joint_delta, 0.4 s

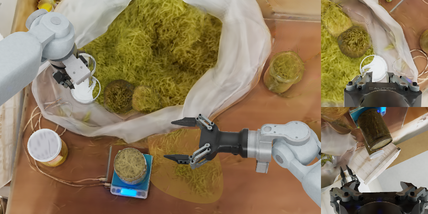R joints -151 -18 105 113 -91 9 44, 365 -21 232, 1 98 -21, -91 9 41, 101. L joints 113 58 -64 -84 -30 -13 61, 526 243 110, 0 0 -100, -73 68 0, 31. Camera 133 -27 1250, 29 3 -96, 10 -100 0

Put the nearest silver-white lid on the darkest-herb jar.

R495500504502405404506501 L499482509507532447493499
